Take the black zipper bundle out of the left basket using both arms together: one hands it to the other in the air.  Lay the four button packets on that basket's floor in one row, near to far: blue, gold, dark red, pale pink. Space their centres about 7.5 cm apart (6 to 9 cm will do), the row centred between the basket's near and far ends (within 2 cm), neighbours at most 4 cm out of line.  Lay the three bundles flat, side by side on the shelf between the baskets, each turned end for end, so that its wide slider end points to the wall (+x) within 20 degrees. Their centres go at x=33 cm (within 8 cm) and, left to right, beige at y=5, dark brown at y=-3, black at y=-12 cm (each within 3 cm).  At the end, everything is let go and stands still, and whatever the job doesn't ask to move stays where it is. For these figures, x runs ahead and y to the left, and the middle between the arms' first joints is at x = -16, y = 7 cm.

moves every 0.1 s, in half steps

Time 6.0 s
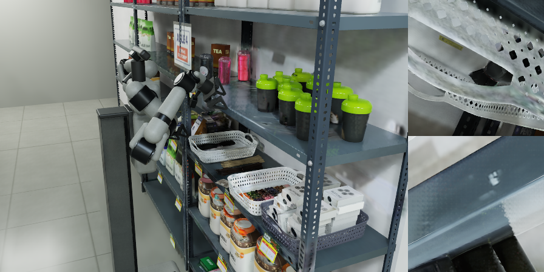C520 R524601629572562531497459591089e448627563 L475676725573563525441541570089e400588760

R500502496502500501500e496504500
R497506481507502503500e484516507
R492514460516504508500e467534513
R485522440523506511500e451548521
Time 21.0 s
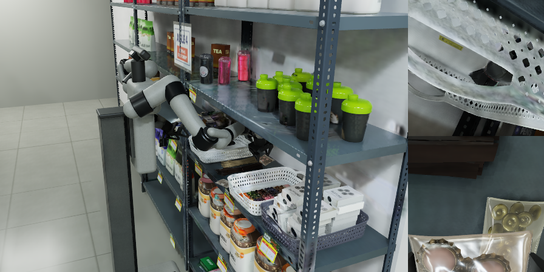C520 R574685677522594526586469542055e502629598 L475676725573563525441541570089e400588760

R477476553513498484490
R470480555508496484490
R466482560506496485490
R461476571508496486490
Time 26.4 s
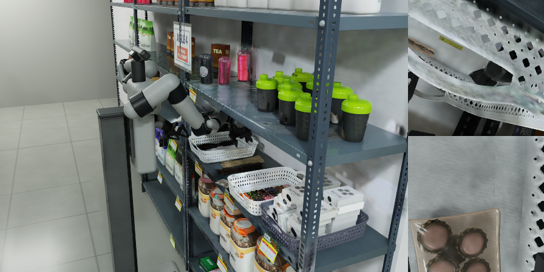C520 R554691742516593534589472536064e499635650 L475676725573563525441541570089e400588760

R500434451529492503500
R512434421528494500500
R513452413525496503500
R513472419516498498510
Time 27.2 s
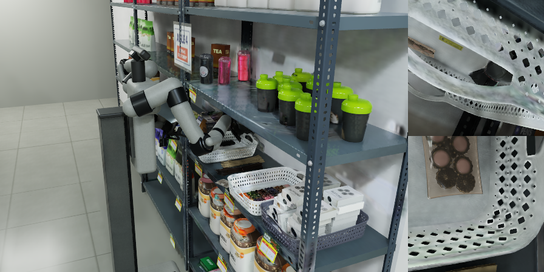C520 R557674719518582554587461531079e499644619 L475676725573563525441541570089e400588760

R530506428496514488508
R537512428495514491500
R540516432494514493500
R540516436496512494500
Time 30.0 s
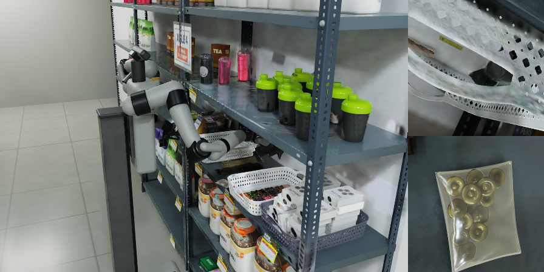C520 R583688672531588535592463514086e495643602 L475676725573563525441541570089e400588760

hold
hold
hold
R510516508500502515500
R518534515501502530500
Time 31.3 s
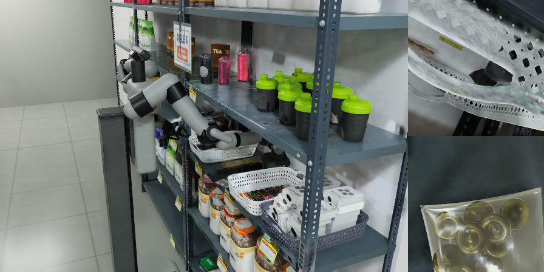C520 R587702677497593536599498513086e506634623 L475676725573563525441541570089e400588760

R502504501
R502504501
R502502501500500500460
R502500501500500500460
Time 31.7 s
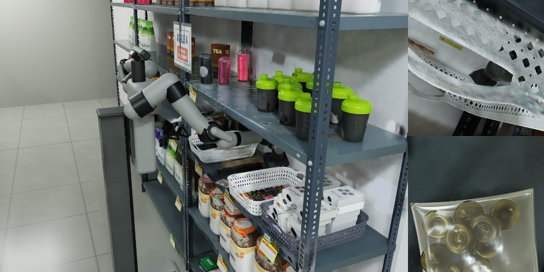C520 R587702677496593536599499514072e507633625 L475676725573563525441541570089e400588760

R501498498500502500465
R503498497501502498480
R503500497500502500480
R501500496500502500480
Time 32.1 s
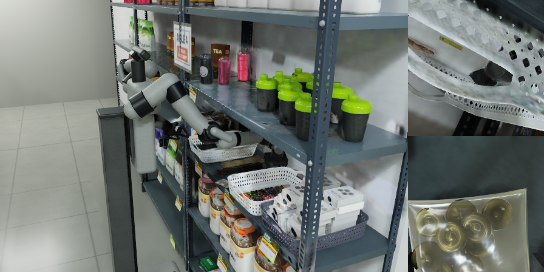C520 R587702677495593536599499514058e507633624 L475676725573563525441541570089e400588760

R503482497500502489490
R504462500502502479490
R504470495503500482490
R503486488500502489490
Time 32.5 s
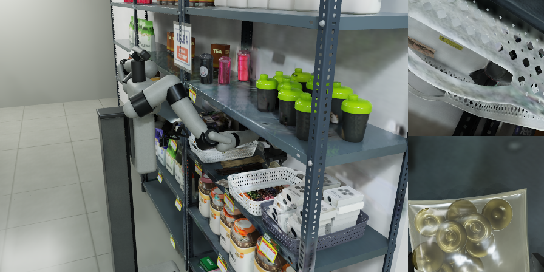C520 R588696677505593537598489514058e505636618 L475676725573563525441541570089e400588760

R500500489
hold
hold
hold
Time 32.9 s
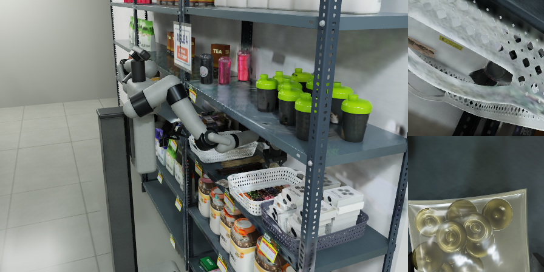C520 R588696676506593537598488514058e504637616 L475676725573563525441541570089e400588760

hold
hold
hold
hold
R480474518509494488490
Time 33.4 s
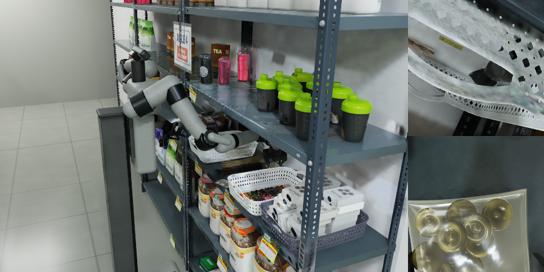C520 R587695677508592538598486514058e503638615 L475676725573563525441541570089e400588760

R459452538520486476490
R442450544520484471490
R439464536515486474490
R439472536508488480490
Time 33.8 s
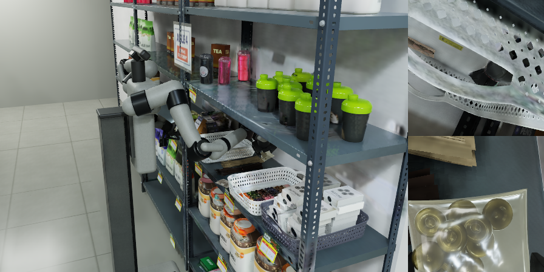C520 R577684687521583551591464521058e496644605 L475676725573563525441541570089e400588760

R445476536501490481490
R452476535500492478490
R473486519501494487490
R474490518497496490490
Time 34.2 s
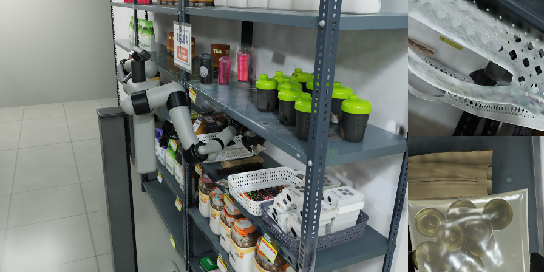C520 R568679694527580553585454526058e492646602 L475676725573563525441541570089e400588760

R464484527495496485490
R446474545497490481490
R467480530499494487490
R472488523498498493490
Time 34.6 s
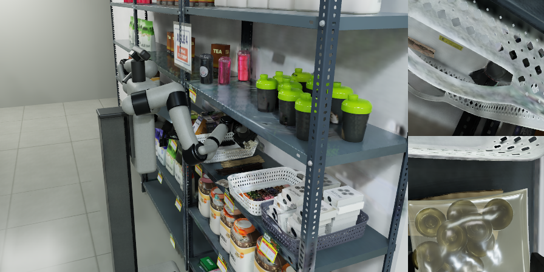C520 R559676701531579554580448531058e492647602 L475676725573563525441541570089e400588760

R463490533498500495490
R443488551497496497490
R467484534
R472484532499500502490
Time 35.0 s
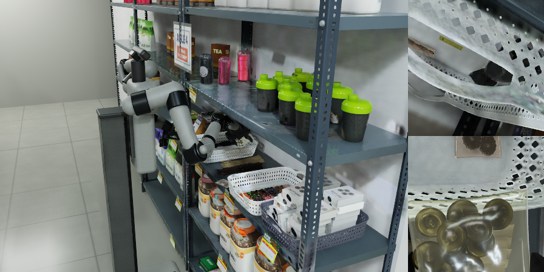C520 R550675708533579552578446531058e492647605 L475676725573563525441541570089e400588760

R460494536496502505490
R441498552496498509490
R463496535498500506490
R470494533498500506490
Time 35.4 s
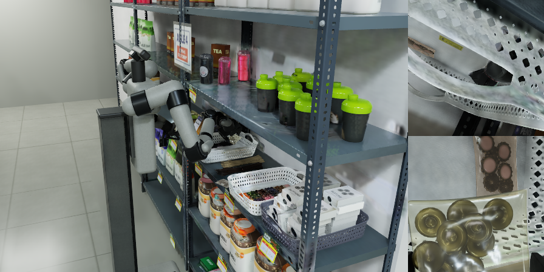C520 R541674716530580552580450532058e493648611 L475676725573563525441541570089e400588760

R459502538495502507490
R442502550496500509490
R465496534498500506490
R475510527495500513490
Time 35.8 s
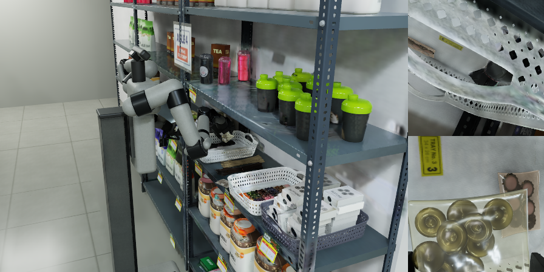C520 R532675723525583549584455532058e494648619 L475676725573563525441541570089e400588760

R465530529491500522490
R462550526488498532490
R470560516487496538490
R485566505487498538490
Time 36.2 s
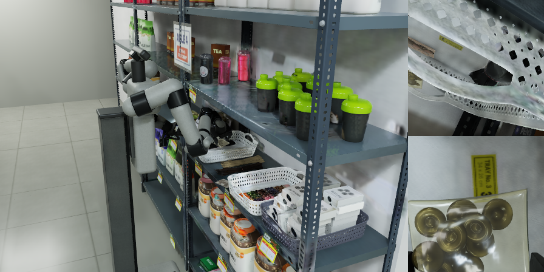C520 R526684727508590543590475535058e494648625 L475676725573563525441541570089e400588760

R488562504489496534490
R483538506494496521490
R491530505497498514490
R493534506497498514490
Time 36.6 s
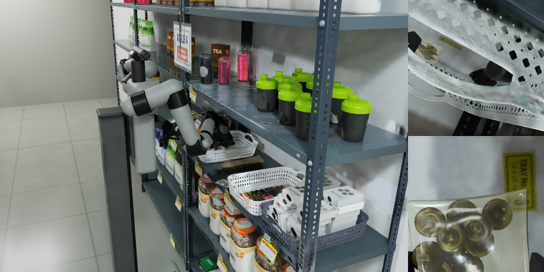C520 R524695727493592538593492536058e493649629 L475676725573563525441541570089e400588760

R495530502496498511490
R492522499497498507490
R497518503
R499516504
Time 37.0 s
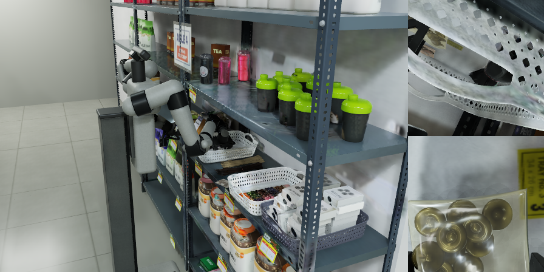C520 R524700727489593536593497537058e492650631 L475676725573563525441541570089e400588760

R499512502
R500502504502498501514
R503498503503498499509
R503500503503498499507
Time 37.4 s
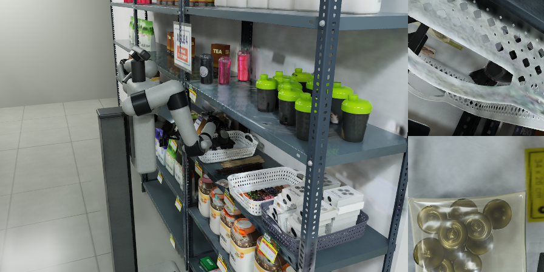C520 R523701727488593536593497537067e491651631 L475676725573563525441541570089e400588760

hold
hold
hold
R500488500
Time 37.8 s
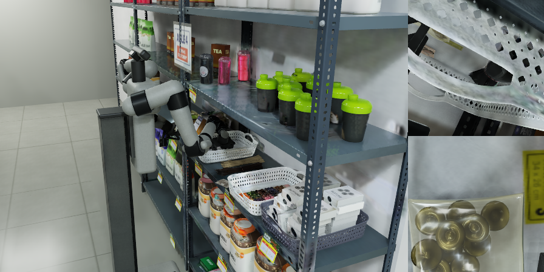C520 R523701727488592536593497538067e491651631 L475676725573563525441541570089e400588760

R500474500
R500474500
R501480498
R496494494
